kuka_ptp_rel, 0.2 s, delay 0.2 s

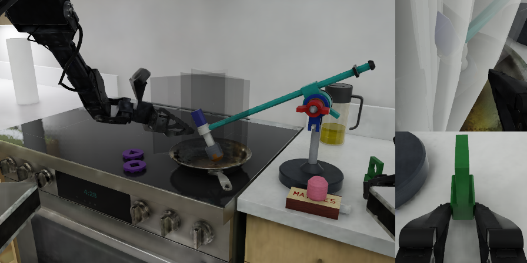R joints -28 64 36 -29 -80 -4, 407 -391 25, 94 4 -35, 4 -100 -1, 22. L joints -9 63 -18 82 -60 -50, 558 35 111, 31 -91 -28, -93 -35 10, 56. Camera -290 7 397, 94 0 -33, 0 -100 0

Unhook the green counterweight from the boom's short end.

R: PTP_REL {A1 -0.13, A2 0.25, A3 -0.09, A4 0.09, A5 -0.12, A6 -0.40}
R: GRIP(8.2)
L: PTP_REL {A1 0.08, A2 0.17, A3 -0.16, A4 0.06, A5 -0.05, A6 0.00}
L: GRIP(57.3)
